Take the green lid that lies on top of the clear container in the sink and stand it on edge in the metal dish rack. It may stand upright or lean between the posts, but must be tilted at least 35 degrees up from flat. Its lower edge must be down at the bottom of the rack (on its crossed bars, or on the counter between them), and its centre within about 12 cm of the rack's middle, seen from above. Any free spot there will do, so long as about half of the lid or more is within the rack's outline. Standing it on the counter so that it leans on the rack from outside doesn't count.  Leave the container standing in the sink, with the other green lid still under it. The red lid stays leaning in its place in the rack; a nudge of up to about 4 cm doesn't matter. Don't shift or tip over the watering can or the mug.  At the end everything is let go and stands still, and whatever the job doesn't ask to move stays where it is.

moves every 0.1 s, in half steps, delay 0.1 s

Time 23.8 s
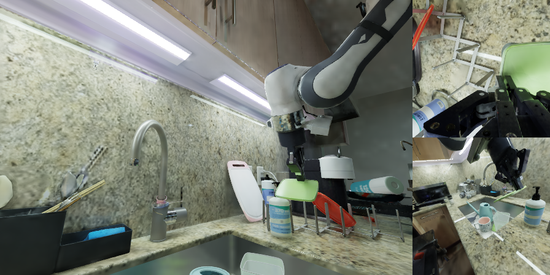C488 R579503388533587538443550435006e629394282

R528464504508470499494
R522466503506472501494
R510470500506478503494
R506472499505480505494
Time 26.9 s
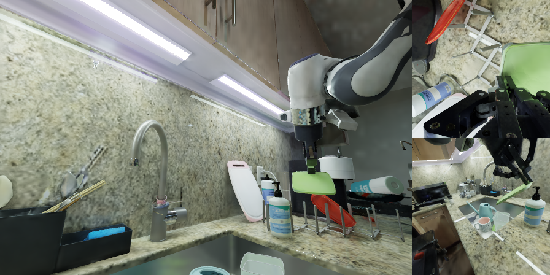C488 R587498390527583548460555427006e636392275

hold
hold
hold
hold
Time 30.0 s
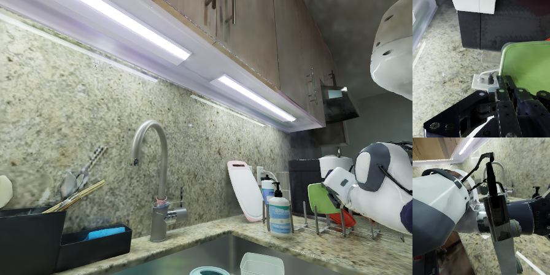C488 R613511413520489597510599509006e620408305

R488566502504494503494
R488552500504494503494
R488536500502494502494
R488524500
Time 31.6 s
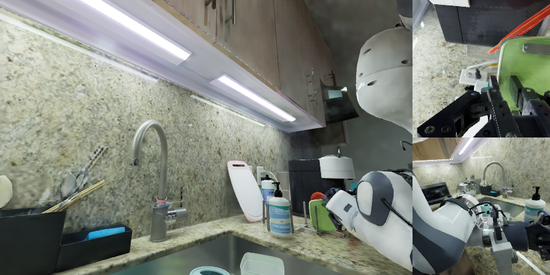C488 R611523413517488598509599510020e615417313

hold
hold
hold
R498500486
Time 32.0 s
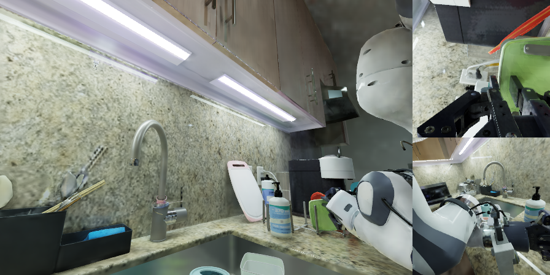C488 R612523413517488598509599511020e614417313

R496502473
R493494452500500500508
R492486434500502500508
R493462426500502500514
R493436426500504502508
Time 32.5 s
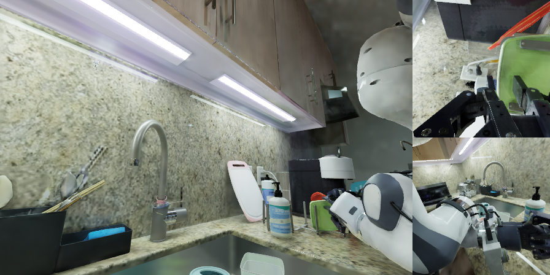C488 R610523407515487598510599511030e614415311

R497420439500504502510
R502414450
R508428463
R510446471496506497500
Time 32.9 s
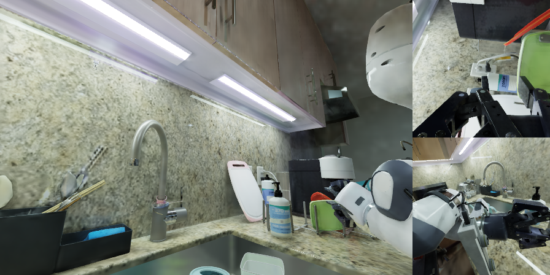C488 R608513401515486598508599513040e615409304

R509468479494506497500
R506484485492506497500
R504492488492504497500
R503496492492504497500
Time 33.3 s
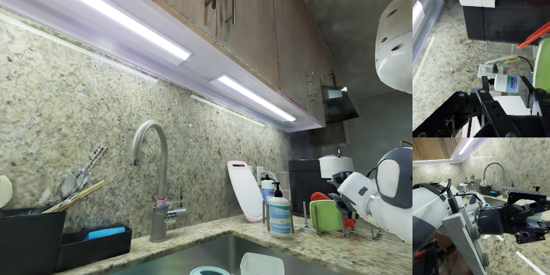C488 R609510399515485598508599514040e618406301

R503498492492504497500
R503498494492504497500
R503496494494504497500
R503494496
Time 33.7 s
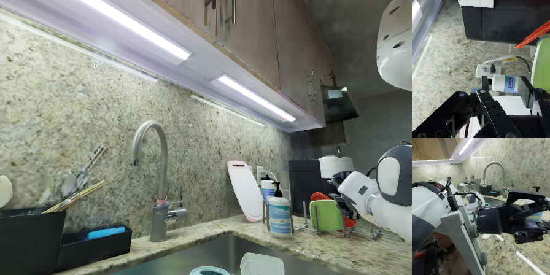C488 R609510399516487598509599511040e618405300

R505496497
R506500499
R506502501
R504504503
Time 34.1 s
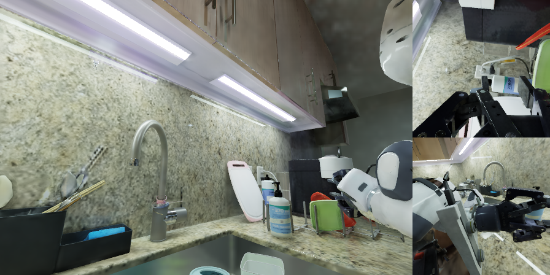C488 R609509398517488598510599510040e619404299

R500502502
R498502502
R496502501
R498502502
R498502502
R497502504
R497502504
R497502504
R497502504
R497502504
R497502504
R497502504
R497502504
R498502502
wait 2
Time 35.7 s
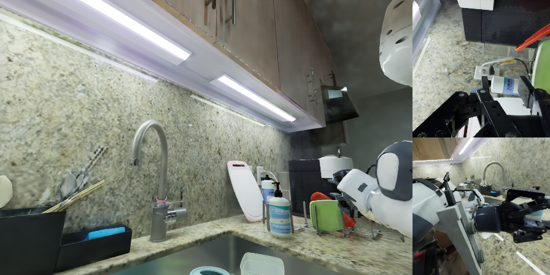C488 R609509398517488598510599510040e619404299

done
